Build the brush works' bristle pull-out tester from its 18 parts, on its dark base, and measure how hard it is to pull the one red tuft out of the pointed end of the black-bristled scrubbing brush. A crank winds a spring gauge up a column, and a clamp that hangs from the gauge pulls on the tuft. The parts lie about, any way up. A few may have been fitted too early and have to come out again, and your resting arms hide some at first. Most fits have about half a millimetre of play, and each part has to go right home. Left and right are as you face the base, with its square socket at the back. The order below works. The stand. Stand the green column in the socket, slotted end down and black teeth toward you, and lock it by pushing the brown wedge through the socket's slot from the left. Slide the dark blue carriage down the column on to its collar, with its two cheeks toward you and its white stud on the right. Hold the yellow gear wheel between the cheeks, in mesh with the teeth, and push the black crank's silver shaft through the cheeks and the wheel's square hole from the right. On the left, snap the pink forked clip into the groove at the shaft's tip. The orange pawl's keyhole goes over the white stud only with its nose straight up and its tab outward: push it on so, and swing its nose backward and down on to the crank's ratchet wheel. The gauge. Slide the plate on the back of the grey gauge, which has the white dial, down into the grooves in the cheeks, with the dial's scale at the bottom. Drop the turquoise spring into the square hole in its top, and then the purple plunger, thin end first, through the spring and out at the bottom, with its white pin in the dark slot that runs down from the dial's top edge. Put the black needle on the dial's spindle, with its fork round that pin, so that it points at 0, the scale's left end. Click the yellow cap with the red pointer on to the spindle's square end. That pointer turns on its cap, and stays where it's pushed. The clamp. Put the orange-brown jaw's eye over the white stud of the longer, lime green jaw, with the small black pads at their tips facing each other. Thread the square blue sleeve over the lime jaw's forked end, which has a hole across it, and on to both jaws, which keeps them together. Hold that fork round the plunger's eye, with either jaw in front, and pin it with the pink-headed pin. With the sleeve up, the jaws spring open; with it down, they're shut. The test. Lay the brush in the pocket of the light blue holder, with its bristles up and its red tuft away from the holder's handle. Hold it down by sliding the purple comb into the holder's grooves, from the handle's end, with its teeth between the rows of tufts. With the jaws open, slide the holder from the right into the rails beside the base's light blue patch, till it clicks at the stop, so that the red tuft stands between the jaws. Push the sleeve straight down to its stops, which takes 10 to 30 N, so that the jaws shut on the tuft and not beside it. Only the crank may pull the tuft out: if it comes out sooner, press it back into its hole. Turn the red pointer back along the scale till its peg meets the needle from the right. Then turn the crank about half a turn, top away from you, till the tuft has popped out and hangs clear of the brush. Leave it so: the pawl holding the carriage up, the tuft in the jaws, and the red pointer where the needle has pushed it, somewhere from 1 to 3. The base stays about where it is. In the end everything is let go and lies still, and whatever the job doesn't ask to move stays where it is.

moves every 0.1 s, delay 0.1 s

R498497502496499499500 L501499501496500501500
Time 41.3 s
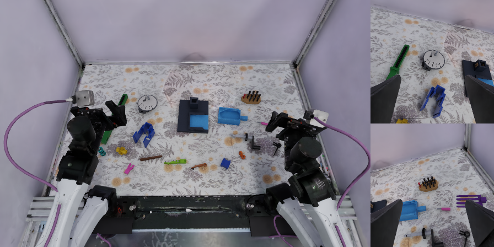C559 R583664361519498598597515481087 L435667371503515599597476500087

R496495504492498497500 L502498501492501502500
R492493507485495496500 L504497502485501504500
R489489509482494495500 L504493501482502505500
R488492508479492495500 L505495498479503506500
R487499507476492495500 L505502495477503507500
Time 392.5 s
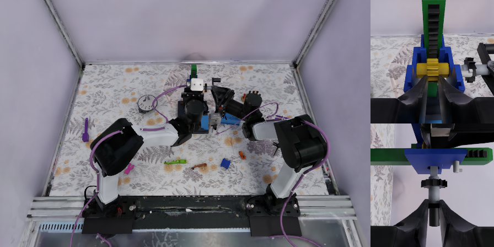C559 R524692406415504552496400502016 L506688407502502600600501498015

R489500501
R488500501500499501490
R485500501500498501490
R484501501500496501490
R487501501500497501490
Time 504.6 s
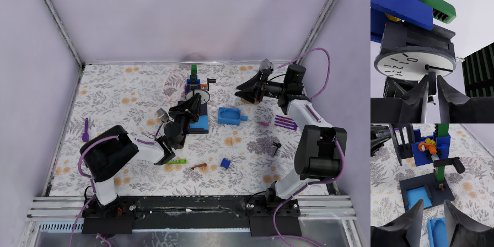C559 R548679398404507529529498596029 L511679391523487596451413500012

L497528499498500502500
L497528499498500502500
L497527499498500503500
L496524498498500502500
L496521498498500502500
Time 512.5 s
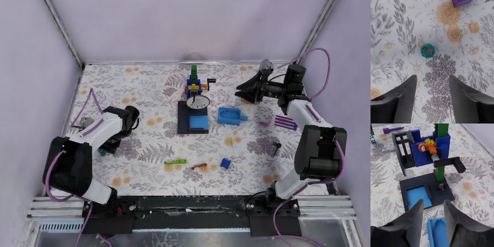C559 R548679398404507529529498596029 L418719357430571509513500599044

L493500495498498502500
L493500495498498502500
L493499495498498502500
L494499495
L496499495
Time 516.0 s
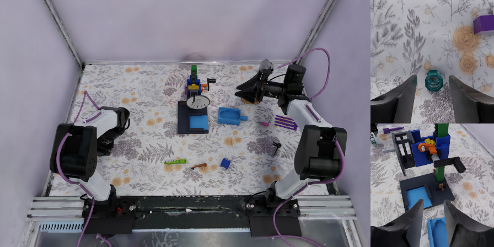C559 R548679398404507529529498596029 L408727355427568491491503600044

L501498502
L501498501
hold
hold
hold
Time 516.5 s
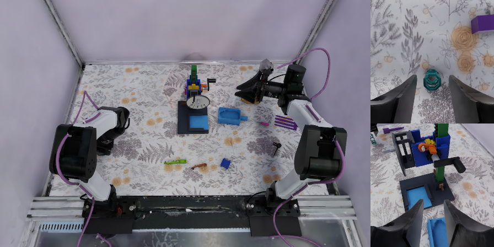C559 R548679398404507529529498596029 L408727356427568493491501600044

hold
hold
L500500500500500500468
L500500500500500500468
L500500500500500500477
L500500500500500500492
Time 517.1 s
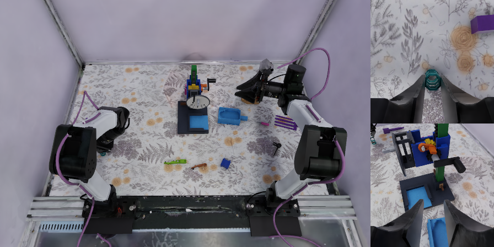C559 R548679398404507529529498596029 L408727356427568493491501600021

L500500500500500500492
L500500500500500500492
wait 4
L500496500
L500491500
L500481500
L500472500
L502459509501501499490
L504451515502501499490
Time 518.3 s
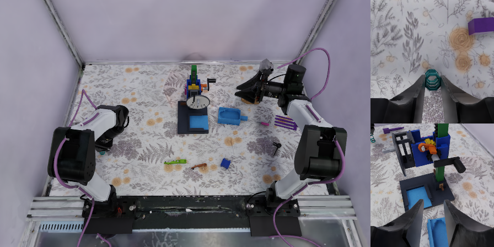C559 R548679398404507529529498596029 L408722356427569494491499600021

L509444520502505497490
L514440520501508495490
L522441519498513493490
L530443518496518490490
L536452515494522489490
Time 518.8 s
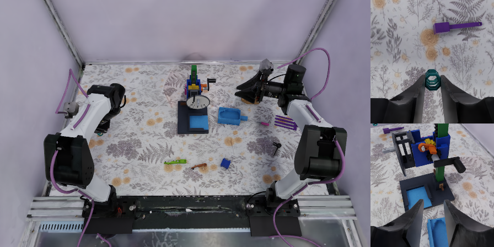C559 R548679398404507529529498596029 L411700367430571505497490599021

L540461512492525488490
L541471511491526489490
L542476511491527490490
L542482512491528491490
L543486513491529491490
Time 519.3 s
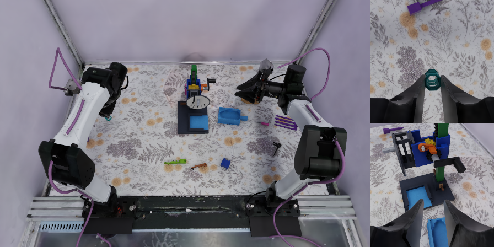C559 R548679398404507529529498596029 L422683374441578523524489597021

L543489514491529492490
L544489515493529492490
L545490515494530493490
L545490514495530493490
L545490515496530493490
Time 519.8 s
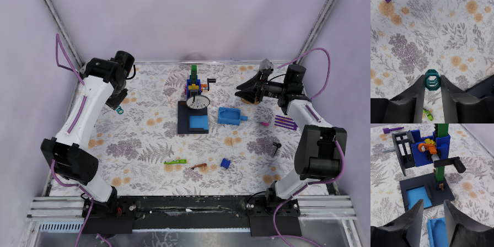C559 R548679398404507529529498596029 L434677379456583535552492585021

L545491516497530493490
L546492516498531494490
L547492517499531494490
L549492519501531494490
L549491520502531494490
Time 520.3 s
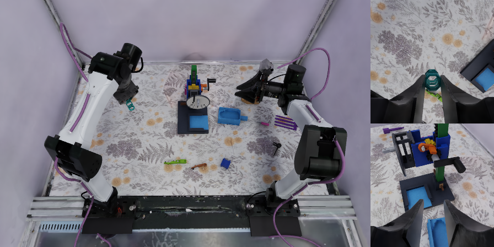C559 R548679398404507529529498596029 L446672382472586543577493564021

L550492520503531495490
L550491520504531495490
L551491520505532495490
L551490520505532495490
L552490519506532495490
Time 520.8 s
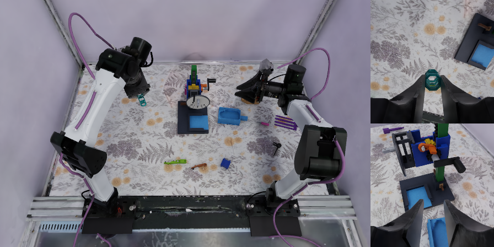C559 R548679398404507529529498596029 L458669387489586550593491536021

L553490519507531495490
L553491518507531495490
L553490518508531495490
L553490518509532495490
L554490517510532495490
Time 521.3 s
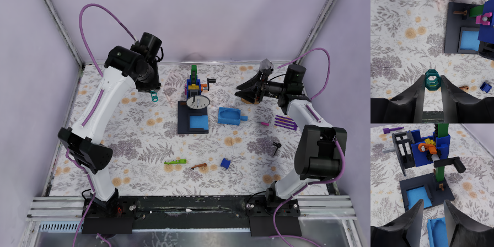C559 R548679398404507529529498596029 L471667390506584554599491504021

L555490516510532495490
L556489516511532495490
L557488516512531495490
L557489515512531495490
L557488514513531494490
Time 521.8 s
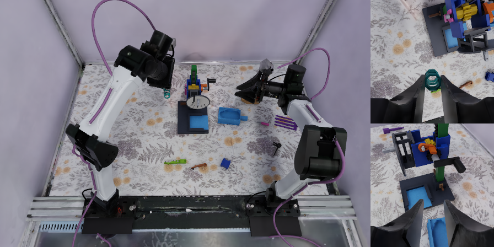C559 R548679398404507529529498596029 L484665393523580555595493471021

L557488513514531494490
L556488512514531494490
L555487511514529494490
L549488511512525494490
L544489509511522494490
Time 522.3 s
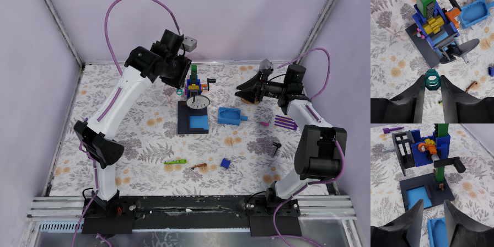C559 R548679398404507529529498596029 L497664396538575554583498444021

L541489508510519494490
L537489507509516493490
L533492507508513493490
L528496506506510493490
L525501506505508493490
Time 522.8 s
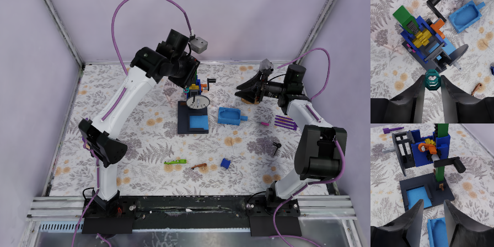C559 R548679398404507529529498596029 L503663397545572553574503433021

L523502504503507493490
L522499502504507493490
L521492502505507491490
L521489501505507491490
L520485500505506491490
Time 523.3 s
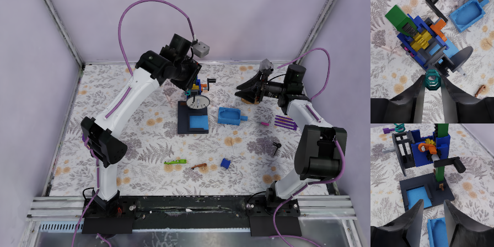C559 R548679398404507529529498596029 L504670399544574551573503432021

L519479500506506490490
L519479500506506490490
L519479499506506491490
L519479499506506491490
L518480499505506491490
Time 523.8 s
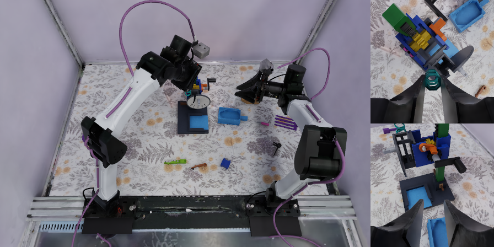C559 R548679398404507529529498596029 L505670399545573551573503431021

L516482499505505492490
L515485500504504493490
L511490500503503495490
L501499502
L494504504499497502490
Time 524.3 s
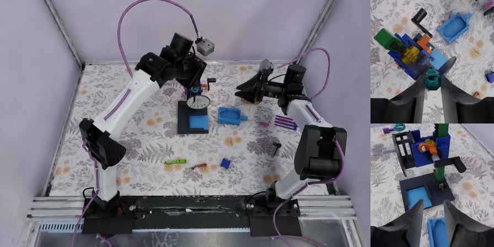C559 R548679398404507529529498596029 L511664398555566551568500426021

L493506503499497503490
L494506502499497503490
L494506502498497503490
L495506501498498502490
L495505501498498502490
L496504501
L497504501
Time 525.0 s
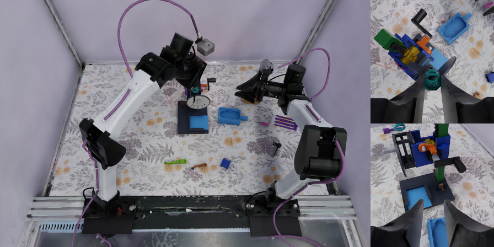C559 R548679398404507529529498596029 L511665398555566551568501427021

L498503501
L499502502
L499501502
L499501502
L500501502
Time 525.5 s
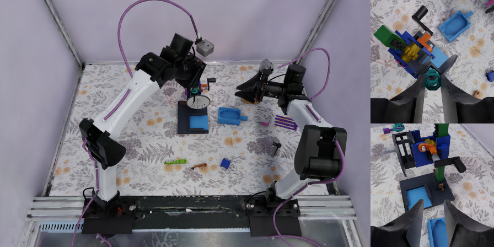C559 R548679398404507529529498596029 L510665397554567551569501427021

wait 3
L501502500
L501502501
L502505500500498501490
L503507500500495501490
L503507500500495501490
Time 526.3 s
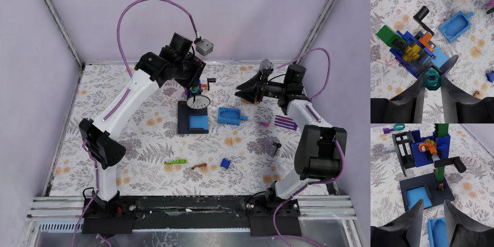C559 R548679398404507529529498596029 L509665398553567552570501428021

L504507499500497501490
L504507499
L505507498
L505507498
L505507498
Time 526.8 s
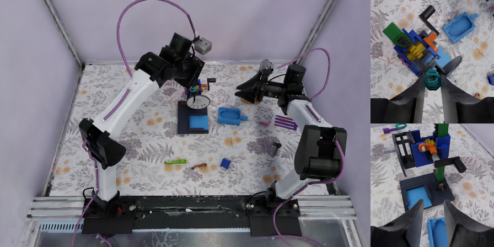C559 R548679398404507529529498596029 L508665399550567554573501431021

L505505498
L504501499
L502498500
hold
hold
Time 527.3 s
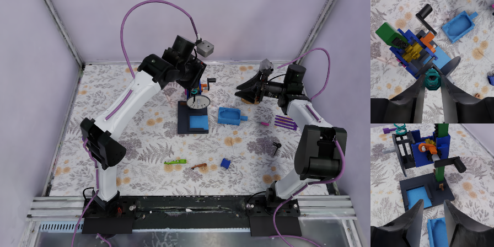C559 R548679398404507529529498596029 L510667398550567554572501431021

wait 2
L500499498
L501498496
L501499496
L501498497
L500498497
L499497498
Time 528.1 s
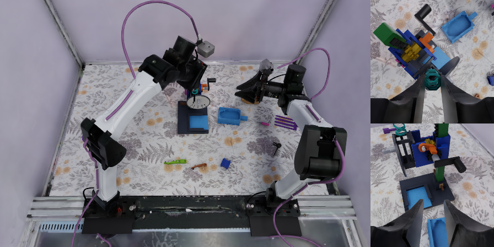C559 R548679398404507529529498596029 L510667398550567554572501431021

L499497498
L499497498
L499497498
L499497498
L499497498
L499498498
L499497499
L499497499
L499498499
L499498499
L499497499
L499498499
L499498499
L499498499
L499498499
L499498499
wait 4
L500503501
L501505501
L501505501
L501505501
L502503502
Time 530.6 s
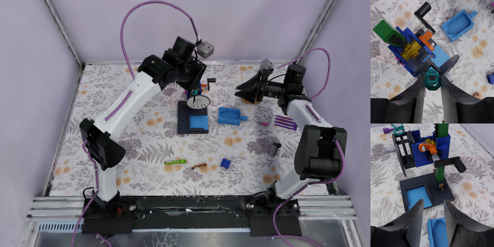C559 R548679398404507529529498596029 L510667397550568554572501431021

L502502502
L502502502
L502502502
L502501502
L502500502
L502499502
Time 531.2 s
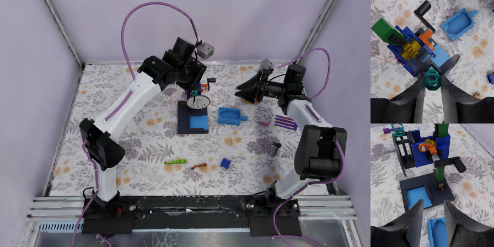C559 R548679398404507529529498596029 L510668397550568554572501431021

hold
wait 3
L500501500
L500502500
L500503500
L500503500
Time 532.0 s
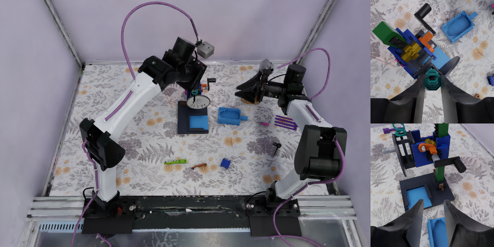C559 R548679398404507529529498596029 L510668398551567554572501431021

L500503500
L500502500
hold
L499502499
L499501499
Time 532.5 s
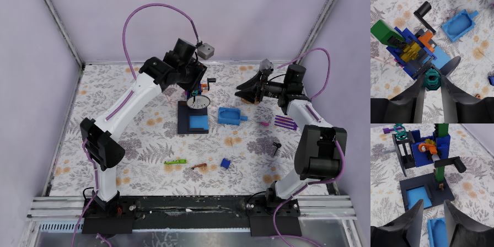C559 R548679398404507529529498596029 L510669398550568554572501431021

L499502499
L500502500
L500503500
hold
hold
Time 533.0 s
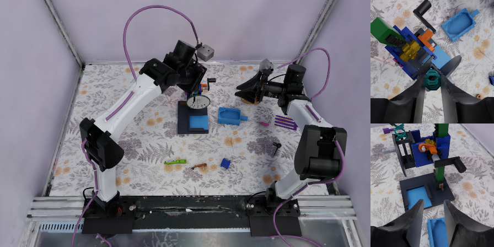C559 R548679398404507529529498596029 L510671398550568554572501431021

L500497500
L500497500
L500497500
hold
hold
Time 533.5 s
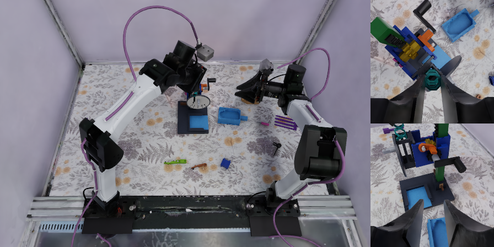C559 R548679398404507529529498596029 L510671398550568554572501431021

hold
L499502499
L498504499499500501490
L499506499
L499507500
L500509500
L500510501498500502490
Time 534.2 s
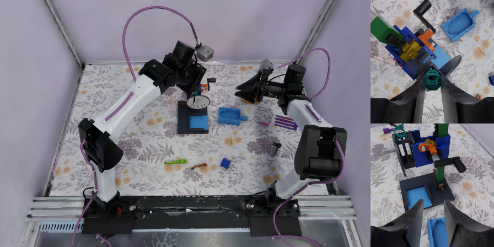C559 R548679398404507529529498596029 L510671397550567554572501431021

L500510501498500502490
L500510501498500503490
L500510501498500502490
L500510501498500502490
L500510501498500502490
L500510501498500502490
L500510501498500502490
L500510501498500502490
L500510501498500502490
L500509501498500502490
L500509501498500502490
L500509501498500502490
L500508500
L499506500
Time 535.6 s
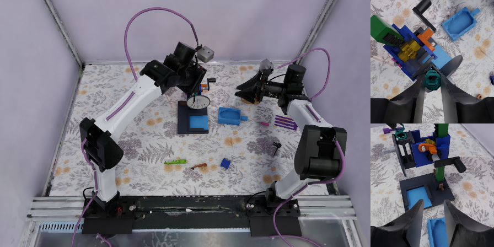C559 R548679398404507529529498596029 L510673398550568553572501431021

L499503499
L499501499
hold
hold
hold
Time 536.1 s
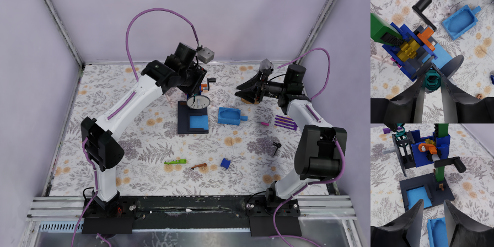C559 R548679398404507529529498596029 L510674398549569553572501431021

hold
L499500500500500500524
L500499500500500500524
L500499500500500500520
hold
L498495499
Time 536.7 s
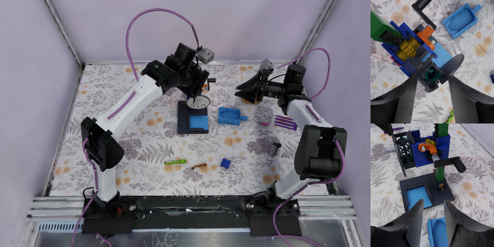C559 R548679398404507529529498596029 L510674397549570552572501431044

L496492497
L491484491
L486477486
L474479494501497500500
L464481503501494501500
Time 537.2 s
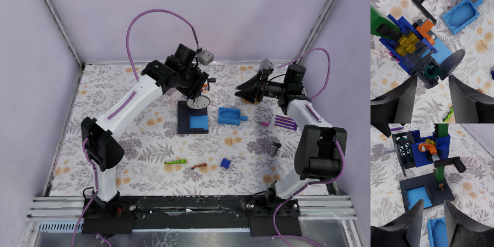C559 R548679398404507529529498596029 L508676396547573550572501431044

L465481507502494500500
L458489514501492501500
L457495515500492502500
L456499515500491502500
L453501515499491503489
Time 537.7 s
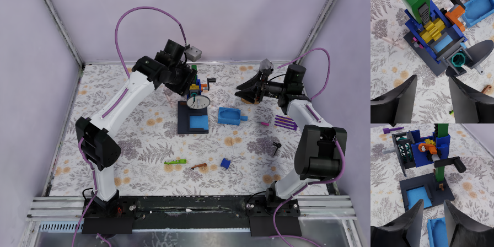C559 R548679398404507529529498596029 L497677400540576552578502437044

L453502514499491503489
L454501514499491502492
L454504512499491502500
L453506510498491503500
L454507509498491503500
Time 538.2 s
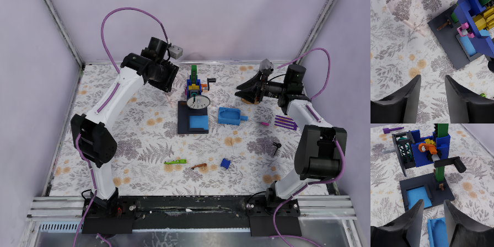C559 R548679398404507529529498596029 L480683406530580552585502448033

L454505509499491502500
L453507508498491502500
L453508507498491502500
L453506506498491502500
L454508504498491502500
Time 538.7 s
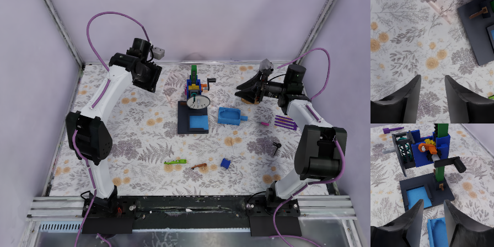C559 R548679398404507529529498596029 L463690410520585550591503459033

L454510503497491502500
L454511501497491502500
L453511500497491502500
L454513498496491502500
L454514497496491502500
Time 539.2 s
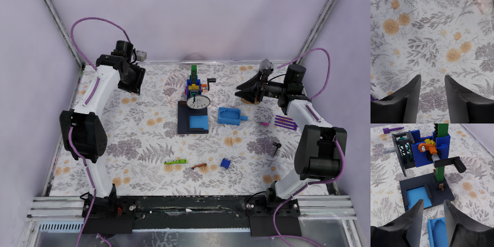C559 R548679398404507529529498596029 L446696410511588546595503470033

L454514496496491502500
L454516495495491502500
L454517493495491502500
L454518491495491501500
L455521489494491501500
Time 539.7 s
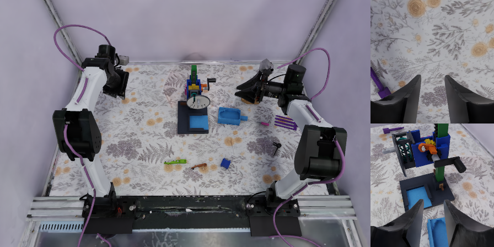C559 R548679398404507529529498596029 L429702408504591541598504482033

L456521488494491501500
L457520488495491501500
L458520487495491501500
L458520485495490500500
L458520484495490500500
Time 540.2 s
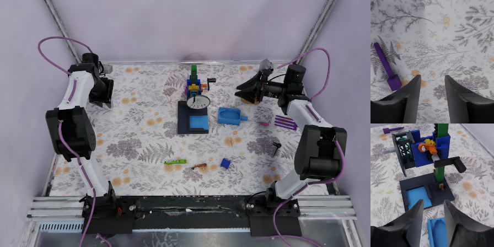C559 R548679398404507529529498596029 L413710402499595532600503495033

L459521483495490500500
L460522480494491499500
L462522479494491499500
L465520479495492499500
L474515484497494499500
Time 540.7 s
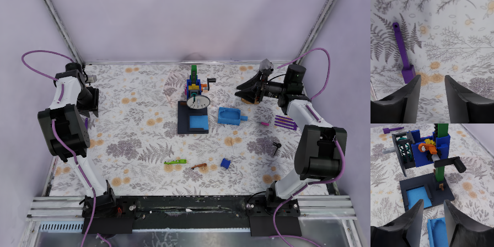C559 R548679398404507529529498596029 L398718394496597524600503508033

L479513487498495499500
L483511489498496499500
L484512489498496499500
L485511489498496499500
L487510490498497499500
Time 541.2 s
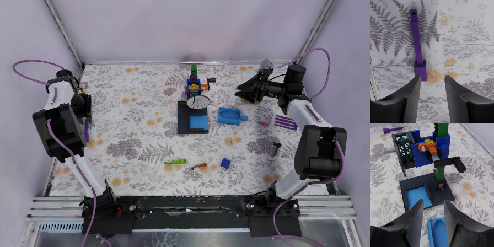C559 R548679398404507529529498596029 L391722388495598520599502514033

L490507493
L492507494499498500500
L492508494
L492509493499497499500
L490509492499497499500
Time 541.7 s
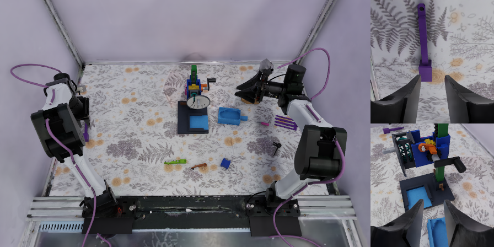C559 R548679398404507529529498596029 L389724386495598518599502516033

L491507494
L494506495
L496504497
L496503497
L497503497
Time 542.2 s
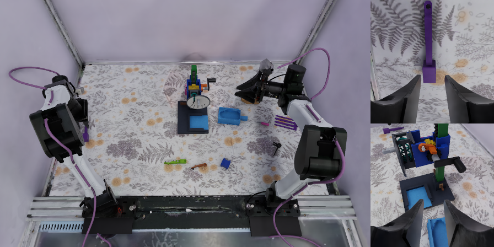C559 R548679398404507529529498596029 L387726385495598518598502518033

L497502497
L497502497
L498501498
hold
hold
